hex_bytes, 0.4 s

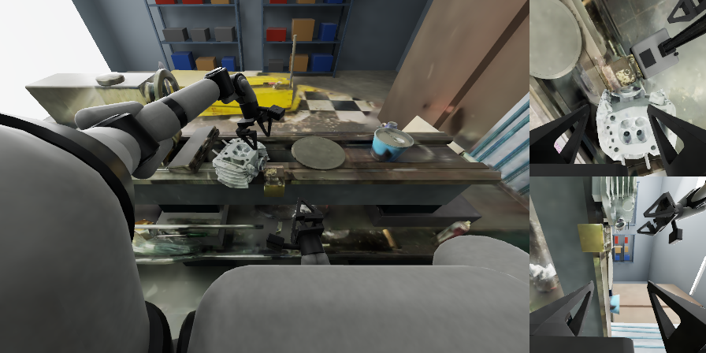R 100 446 295, -12 1 99, 0 -100 1, 86. L -14 359 525, 29 94 -16, -48 0 -88, 89. Base. Camera 518, 0 72 70, 100 0 0

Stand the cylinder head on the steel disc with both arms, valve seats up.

8008008008008008000A08177FE80D80180E80600081A88C800
